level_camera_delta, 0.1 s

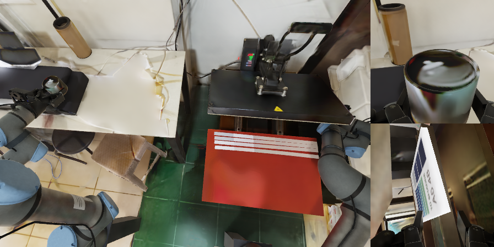R 633 1095 501, -72 36 59, 28 93 -22, 43. L -635 741 490, 24 39 89, 96 1 -27, 74. Camera 1183, -7 92 38, 100 7 0

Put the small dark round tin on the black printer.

R504506502500499500501 L421493512502489500460
